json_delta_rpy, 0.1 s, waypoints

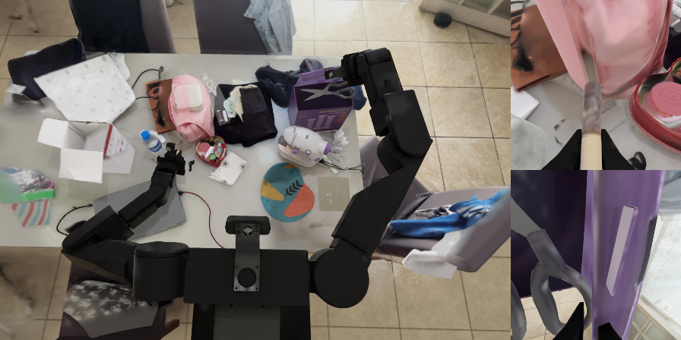R 667 -322 283, 45 11 -89, 86 22 46, 9. L 441 291 83, 84 -9 -54, -16 -98 -9, 15. Camera 2 -17 1172, 32 0 -95, 2 -100 0

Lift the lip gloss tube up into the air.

{"right": {"position": {"x": -2.0, "y": -2.3, "z": 0.9}, "rotation": {"roll": 0.1, "pitch": -0.2, "yaw": 0.2}, "grip": 0.00}, "left": {"position": {"x": -9.4, "y": -32.4, "z": 55.2}, "rotation": {"roll": -2.6, "pitch": -2.8, "yaw": -9.6}, "grip": 0.10}}
